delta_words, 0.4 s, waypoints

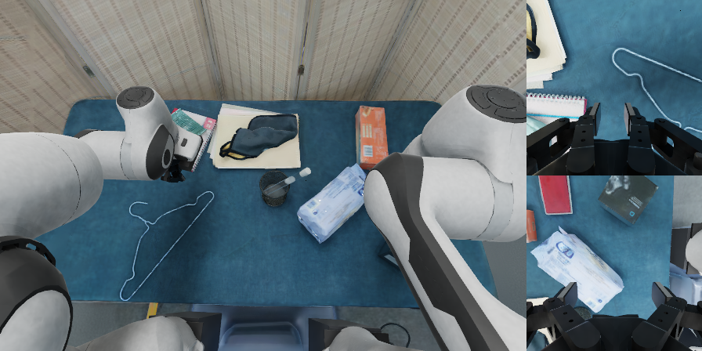R 256 581 190, -1 100 -4, -8 -4 -100, 85. L -248 747 351, 0 100 -1, -26 -1 -97, 28. Camera 873, -1 91 41, 100 2 0

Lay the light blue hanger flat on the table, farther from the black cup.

L left 128 down 40 near 90 cw 17 open 1
